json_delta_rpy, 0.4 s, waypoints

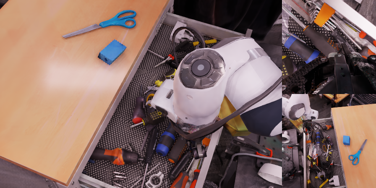R 325 204 -39, -2 -13 -99, -54 84 -10, 0. Camera 313 591 713, 19 -53 -83, -94 -34 0

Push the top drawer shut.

{"arm": {"position": {"x": -61.2, "y": 35.8, "z": 5.0}, "rotation": {"roll": -6.7, "pitch": -2.8, "yaw": -6.0}}}
